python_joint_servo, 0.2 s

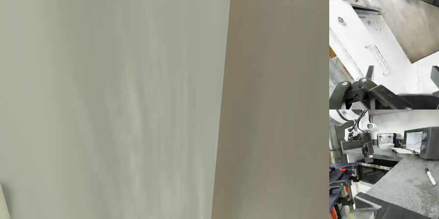R joints -18 -2 20 -167 -63 162 41, 321 13 4, 11 -28 -95, -33 89 -30, 88. Camera -134 547 546, 64 -60 -47, -68 -73 0
arm.servo_j([-0.310, -0.036, 0.355, -2.915, -1.097, 2.834, 0.721])
arm.gripper.move(0.088)

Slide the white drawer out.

arm.servo_j([-0.362, 0.136, 0.314, -2.833, -1.777, 2.825, 1.076])
